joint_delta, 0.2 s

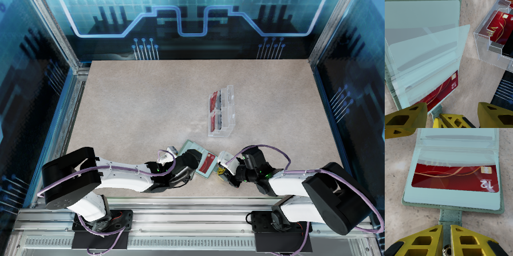R joints 32 74 7 21 -23 -23, 183 -109 16, 33 68 -66, 90 -43 1, 5. L joints -67 90 35 11 -23 -114, 203 -15 65, 61 -46 -65, 54 -35 76, 45. Camera -169 -12 933, 51 1 -86, 1 -100 -1

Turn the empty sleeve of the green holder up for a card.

R500500500500500500499 L507511478487510506499
